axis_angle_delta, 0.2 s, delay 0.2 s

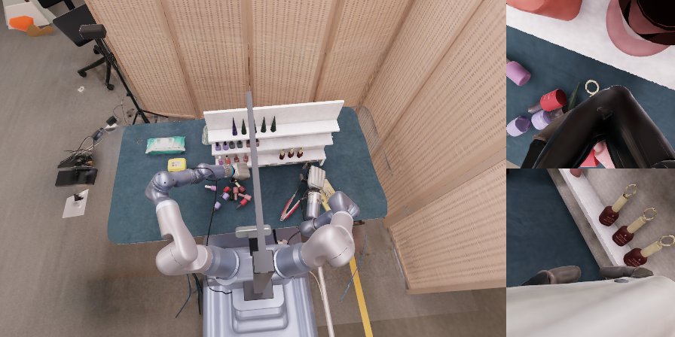R 439 -247 110, 62 60 -51, 78 -41 46, 22, tips -11 94 114, -30 116 140, -36 77 107, -45 70 82, -59 66 70. L 430 77 49, -15 22 -96, 36 -90 -26, 23, tips -1 92 114, 17 115 144, 21 79 91, 37 76 80, 50 77 62. Camera -143 14 1289, 46 -1 -89, -4 -100 0

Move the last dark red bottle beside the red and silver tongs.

right position: 0.0 0.0 0.0; gripper: 2.8; thumb: 0.0 0.0 0.0; index: 0.0 0.0 0.0; little: 0.0 0.0 0.0
left position: -0.3 0.0 -2.3; rotation: -0.29 0.94 0.17 2.6; gripper: 3.0; thumb: 0.0 0.0 0.0; index: 0.0 0.0 0.0
